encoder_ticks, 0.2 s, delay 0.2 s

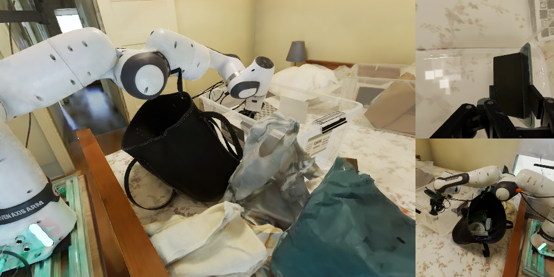R joints 4 73 2 -46 32 129 78, 852 152 113, 24 45 -86, 97 -9 22, 40. Camera 193 -550 544, 45 75 -49, 84 -53 -5
2090,2878,2068,1526,2411,3521,2939,40

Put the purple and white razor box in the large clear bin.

2068,2577,2082,1171,2398,3535,2764,66
